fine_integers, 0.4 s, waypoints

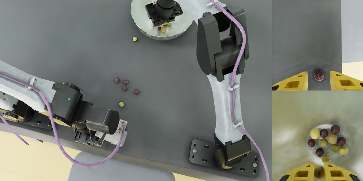R 394 -38 47, 11 7 -99, 55 -83 0, 8. L -16 53 35, -3 -28 -96, -100 7 1, 23. Camera -157 -78 858, 34 7 -94, 23 -97 0
39436,-3758,4688,-29670,-8967,-1924,789,-1558,5336,3507,19876,-21341,2764,2316

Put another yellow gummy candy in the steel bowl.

39460,-3851,4566,-29742,-8956,-1841,515,-1513,5141,3507,19857,-21236,2893,2366
